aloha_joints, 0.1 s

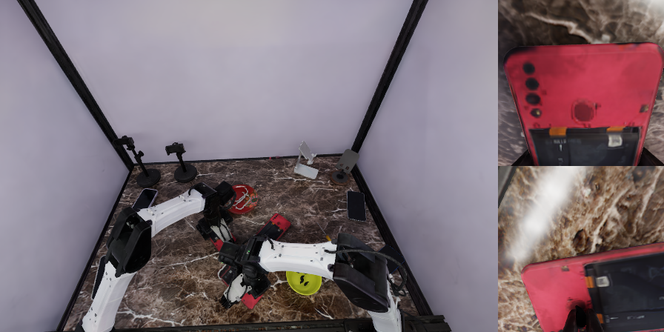R joints 70 119 85 -54 -6 -59, 137 -28 23, -9 8 -99, 81 58 -3, 7. L joints -41 137 113 -65 -1 102, 351 102 13, 0 0 -100, -60 80 0, 81. Camera -63 -41 826, 68 0 -73, -3 -100 -3
[-0.708, 2.387, 1.964, -1.140, -0.026, 1.788, 0.86, 1.226, 2.084, 1.490, -0.936, -0.108, -1.030, 0.07]

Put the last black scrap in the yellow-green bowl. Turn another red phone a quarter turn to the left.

[-0.706, 2.389, 1.972, -1.156, -0.026, 1.769, 0.78, 1.218, 2.022, 1.585, -1.095, -0.108, -1.036, 0.00]
